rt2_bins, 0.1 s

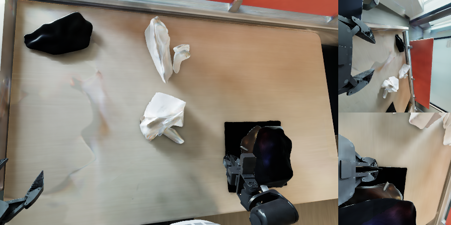R 240 -301 17, 48 -20 -85, -3 -98 21, 9. L 273 434 230, 75 -35 -57, -40 -92 4, 92. Camera 306 194 919, 15 -24 -96, -4 -97 24

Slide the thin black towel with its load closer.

0 129 131 128 126 128 126 255 128 128 128 128 128 128 0
